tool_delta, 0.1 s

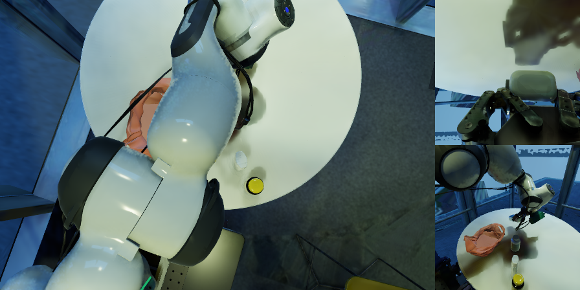R -59 820 428, -57 79 22, -39 -3 -92, 62. Camera 921, 0 99 14, 100 0 0

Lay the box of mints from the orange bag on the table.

R522480530497482494482
